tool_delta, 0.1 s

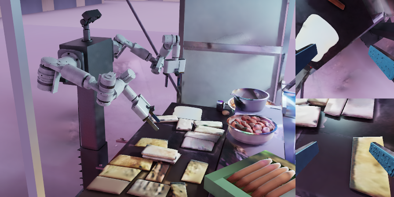R 52 761 1668, 65 76 -3, -10 4 -99, 93. L 174 689 2174, -7 100 2, -87 -5 -48, 94. Camera 847, 0 34 94, 100 0 0

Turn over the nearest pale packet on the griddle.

R496488500501502498499 L500500500500500500500
